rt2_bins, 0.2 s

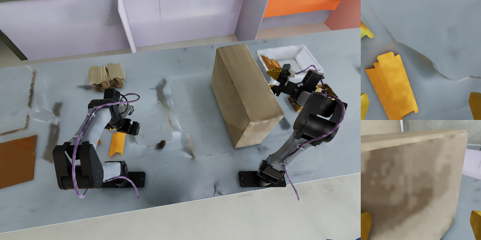R 415 -348 206, 57 82 -6, 82 -57 -3, 93. L 214 308 95, 15 -5 -99, -25 -97 1, 93. Camera -189 40 879, 50 1 -87, 0 -100 -1

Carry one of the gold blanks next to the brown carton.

0 128 128 128 128 128 128 0 121 141 120 130 136 143 0
